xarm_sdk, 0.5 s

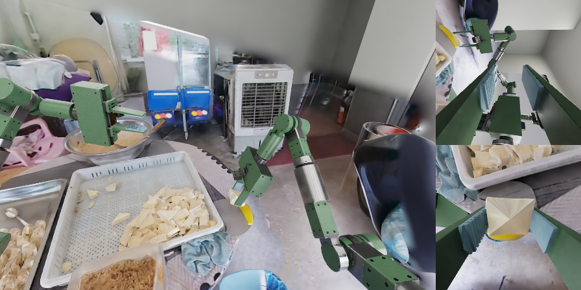R 642 -67 89, -5 39 -92, 99 13 0, 52. L 612 199 363, -11 -99 -10, -1 -10 100, 35. Base. Camera 133 -2 581, 86 1 -51, 2 -100 2
right.set_servo_cartesian([641.5, -66.7, 88.5, 179.9, -23.2, 97.4])
right.set_gripper_position(509)
left.set_servo_cartesian([611.5, 198.7, 363.1, 95.6, 0.1, -6.2])
left.set_gripper_position(347)
base.move(0.0, 0.0, 0.0)

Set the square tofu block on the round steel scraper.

right.set_servo_cartesian([638.8, -61.9, 61.7, 180.6, -15.3, 97.0])
right.set_gripper_position(488)
left.set_servo_cartesian([611.6, 198.8, 363.1, 95.6, 0.1, -6.1])
left.set_gripper_position(341)
base.move(0.0, 0.0, -0.1)
